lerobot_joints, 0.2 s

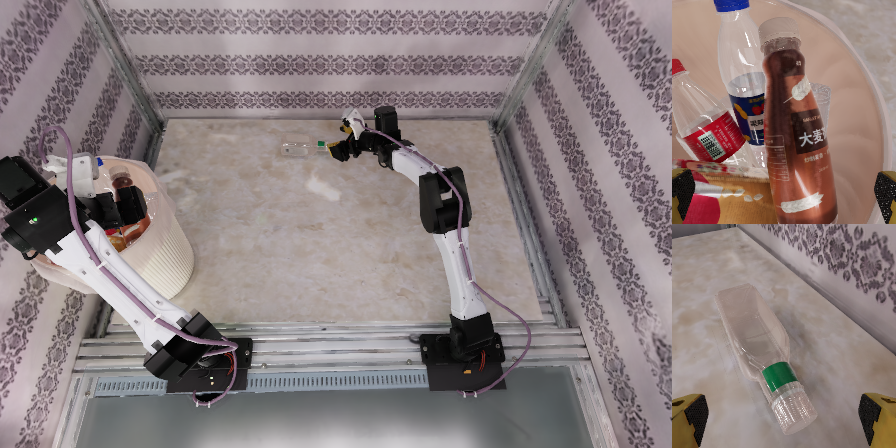R joints 16 148 118 3 -41 -18, 606 -14 90, 47 81 -36, 86 -50 -1, 78. L joints 48 67 97 -85 23 27, 202 431 350, 64 15 -75, 25 -97 1, 92. Camera -181 25 950, 49 -3 -87, -3 -100 2
{"right_j1.pos": 16.3, "right_j2.pos": 147.8, "right_j3.pos": 117.6, "right_j4.pos": 2.7, "right_j5.pos": -40.5, "right_j6.pos": -17.9, "right_grip.pos": 84, "left_j1.pos": 47.8, "left_j2.pos": 66.7, "left_j3.pos": 97.2, "left_j4.pos": -85.0, "left_j5.pos": 23.1, "left_j6.pos": 26.9, "left_grip.pos": 99}

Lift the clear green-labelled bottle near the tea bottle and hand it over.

{"right_j1.pos": 17.0, "right_j2.pos": 149.4, "right_j3.pos": 118.5, "right_j4.pos": 3.4, "right_j5.pos": -39.4, "right_j6.pos": -17.4, "right_grip.pos": 82, "left_j1.pos": 47.8, "left_j2.pos": 66.7, "left_j3.pos": 97.2, "left_j4.pos": -85.0, "left_j5.pos": 23.1, "left_j6.pos": 26.9, "left_grip.pos": 100}
